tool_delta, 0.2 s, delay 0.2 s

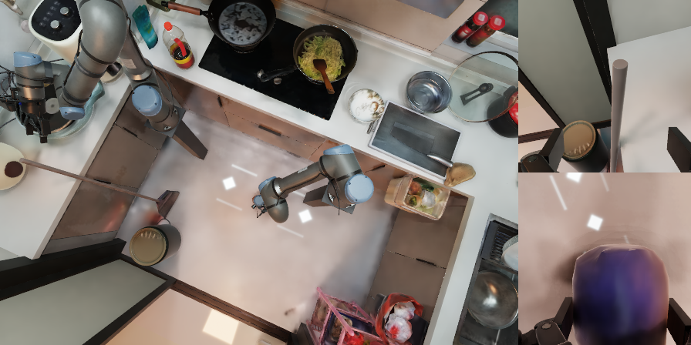R -3 1994 69, 0 100 0, -72 0 -70, 76. L -895 958 285, -26 54 -80, -87 23 44, 87. Camera 2030, 0 99 15, 100 0 0

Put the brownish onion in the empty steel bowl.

R500500493500501500460 L500500500500500500501
